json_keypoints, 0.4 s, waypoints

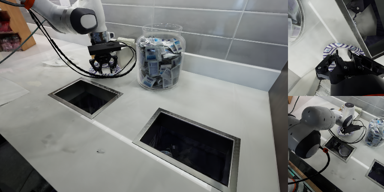R 671 -27 16, 1 -4 -100, -84 54 -3, 44. Camera 245 -575 381, 64 46 -61, 58 -82 -1
{"arm": {"points": [670.2, -21.5, 135.8, 698.1, -43.9, 16.8, 643.7, -9.3, 15.1]}}

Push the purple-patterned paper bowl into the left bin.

{"arm": {"points": [664.0, -42.1, 137.9, 691.2, -61.4, 18.2, 636.2, -27.9, 17.7]}}
